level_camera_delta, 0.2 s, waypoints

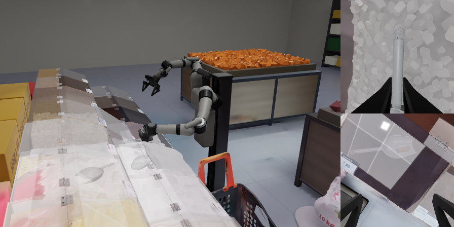R -169 621 2166, -50 77 -39, -78 -21 59, 90. L -170 869 1818, -13 87 48, 42 49 -76, 14. Base. Camera 778, 0 34 94, 100 0 0

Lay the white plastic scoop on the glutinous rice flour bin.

R500500500500500500499 L500500500499501499486 B500500500
